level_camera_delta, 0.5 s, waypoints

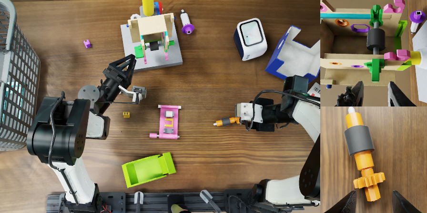R 281 872 227, -46 88 15, 2 -16 99, 39. L -90 754 376, 57 -4 82, 2 100 3, 26. Camera 903, 0 96 29, 100 0 0

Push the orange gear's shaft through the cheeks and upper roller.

R495506498498497500501 L500500500500500500501
